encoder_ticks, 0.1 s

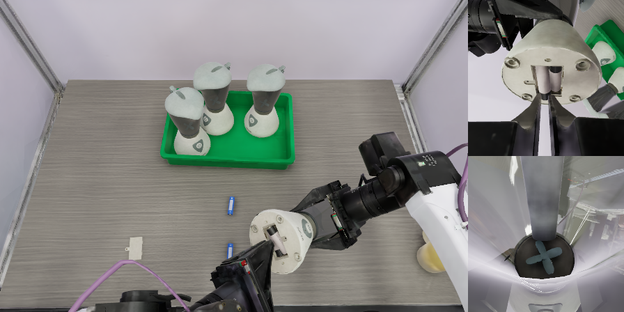R joints 10 79 76 -84 -45 73, 191 -125 249, -9 70 -71, -89 -38 -27, 60. L joints -87 72 71 -32 -29 97, 131 -49 314, 52 -71 -48, 7 59 -80, 6. Camera -3 7 850, 50 -1 -86, -1 -100 1
2165,2950,2915,1098,1541,2876,60,1057,2869,2857,1685,1714,3148,6

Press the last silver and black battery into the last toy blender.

2165,2950,2915,1098,1542,2876,20,1063,2883,2877,1681,1697,3128,6
